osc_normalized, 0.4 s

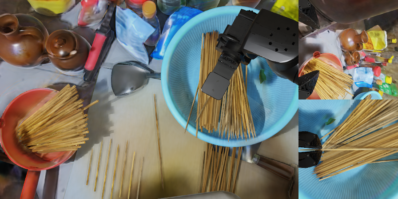R 537 -132 114, 23 -9 -97, 38 92 1, 3. L 265 451 210, 74 -29 -60, -36 -93 1, 92. Camera 152 30 1093, 24 3 -97, 12 -99 0

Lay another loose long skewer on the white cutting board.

[-0.004, 0.003, 0.089, 0.000, 0.000, 0.002, 1.00, 0.000, 0.000, 0.000, 0.000, 0.000, 0.000, -1.00]
